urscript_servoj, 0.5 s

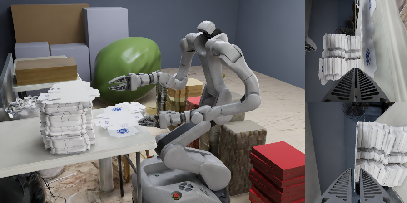R joints -71 -22 -42 -131 85 37 -32, 597 -34 279, 99 16 -1, -1 -3 -100, 22. L joints 109 18 21 -119 87 12 8, 458 71 64, 96 -27 -9, -9 3 -100, 1. Camera 965 1687 814, -32 -88 -34, -94 34 0
servoj([-1.2470, -0.3761, -0.7322, -2.2793, 1.4812, 0.6464, -0.5624]) # right
rq_move(207) # right
servoj([1.8953, 0.3175, 0.3673, -2.0750, 1.5202, 0.2025, 0.1481]) # left
rq_move(252) # left

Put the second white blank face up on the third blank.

servoj([-1.0085, 0.0786, -0.8044, -1.7189, 1.2677, 0.8249, -0.5301]) # right
rq_move(204) # right
servoj([1.8562, 0.2136, 0.4153, -1.9314, 1.5664, 0.2804, 0.2309]) # left
rq_move(255) # left
